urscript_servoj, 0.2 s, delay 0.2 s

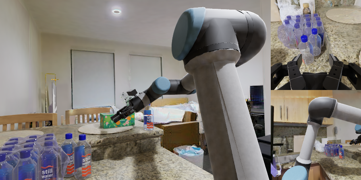R joints -216 -73 89 -92 -31 -106, 660 -47 231, 39 77 -50, 89 -46 -1, 59. Camera 35 426 357, 71 -70 2, -70 -71 -2
servoj([-3.7627, -1.2733, 1.5610, -1.6003, -0.5405, -1.8573])
rq_move(77)

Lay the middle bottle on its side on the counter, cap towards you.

servoj([-3.6215, -1.2059, 1.5016, -1.4992, -0.5621, -1.9885])
